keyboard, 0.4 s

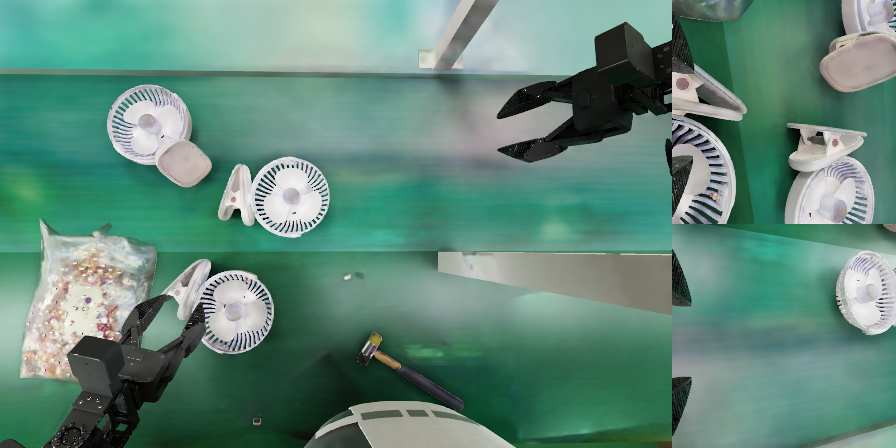R 287 588 187, -55 84 -3, 3 6 100, 51. L -243 673 -90, 17 76 62, 98 -6 -20, 59. Camera 782, 3 100 7, 100 -3 0

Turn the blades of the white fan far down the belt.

L> d39 r1 s22 k6 q10 j1
